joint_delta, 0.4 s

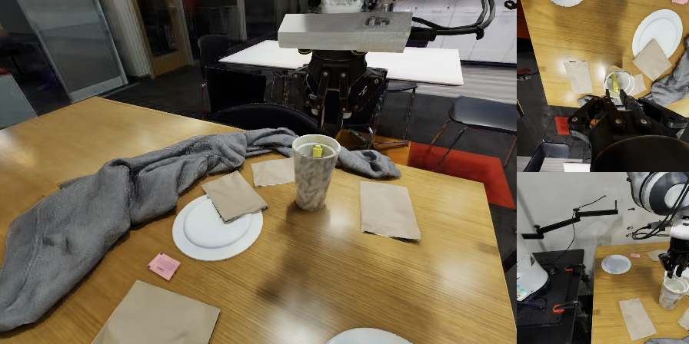R joints -2 24 -3 -124 -9 148 86, 568 -62 198, 0 -9 -100, 100 10 -1, 30. Camera 483 348 396, 40 -69 -60, -88 -47 -5

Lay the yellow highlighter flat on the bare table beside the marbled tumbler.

R510508490514488497519501
